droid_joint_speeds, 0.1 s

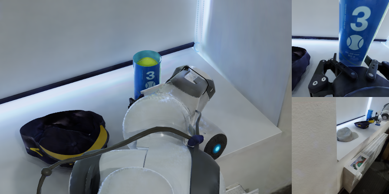R joints -25 74 -3 -56 119 139 45, 852 -326 68, 95 16 -26, 16 -99 0, 88. Camera -123 -2 919, 73 -24 -64, -32 -95 0

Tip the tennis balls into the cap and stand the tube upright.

[0.00, 0.00, 0.00, 0.00, 0.00, 0.00, 0.00, 0.46]
